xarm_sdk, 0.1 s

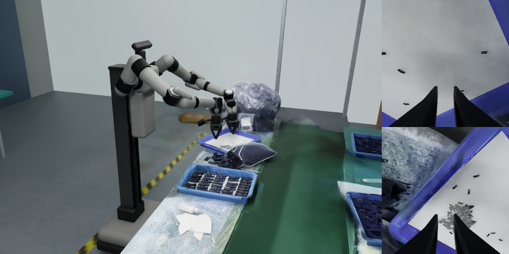R 414 97 89, 2 -1 -100, -31 95 -2, 18. L 471 306 52, 7 6 -100, -49 87 2, 17. Camera 906 -1720 836, -32 88 -34, 94 34 0
right.set_servo_cartesian([413.9, 96.7, 88.6, -178.9, 0.8, -161.8])
right.set_gripper_position(166)
left.set_servo_cartesian([471.1, 305.6, 51.7, 179.1, 4.9, -150.6])
left.set_gripper_position(164)

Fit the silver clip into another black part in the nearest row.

right.set_servo_cartesian([405.1, 131.1, 59.6, -179.6, 0.1, -160.7])
right.set_gripper_position(178)
left.set_servo_cartesian([485.9, 336.7, 46.0, 179.4, 6.4, -148.5])
left.set_gripper_position(177)
